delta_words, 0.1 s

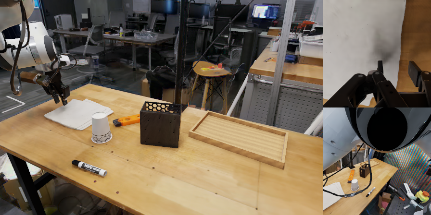R -445 428 869, 7 99 14, -93 1 38, 43. Camera 466, 1 46 89, 100 -2 0

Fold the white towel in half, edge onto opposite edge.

R right 1 down 9 away 5 tipaway 1 ccw 1 open 1
